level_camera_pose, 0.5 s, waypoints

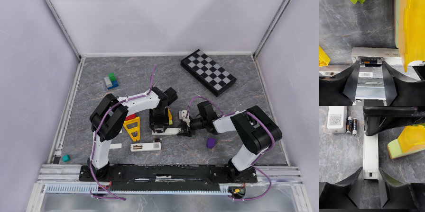R 71 929 373, -90 45 0, 0 0 100, 29. L -26 918 379, -2 100 -3, 100 2 3, 43. Camera 953, -2 87 49, 100 3 0
R518732343410545500500500600029 L494729345498600497600502503043

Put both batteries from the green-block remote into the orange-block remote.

R518733342411545499499502600018 L493730345498600497600502503034
